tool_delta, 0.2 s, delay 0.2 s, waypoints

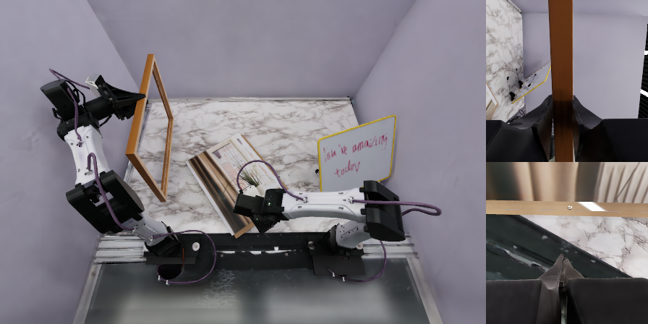R 73 790 178, -11 98 16, 82 0 57, 0. L -314 469 492, 74 7 67, 5 -100 4, 20. Camera 853, 0 87 49, 100 0 0

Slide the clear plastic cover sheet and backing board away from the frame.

R499500500499499500500 L499502500500500501480
